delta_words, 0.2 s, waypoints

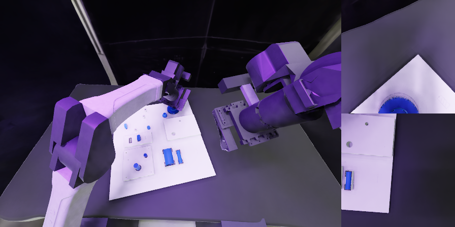R 183 325 126, -8 96 28, 96 -1 28, 74. L 15 477 376, 28 83 49, 87 0 -49, 73. Camera 510, 0 82 57, 100 0 0

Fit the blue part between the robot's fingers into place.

R right 0 L right 0
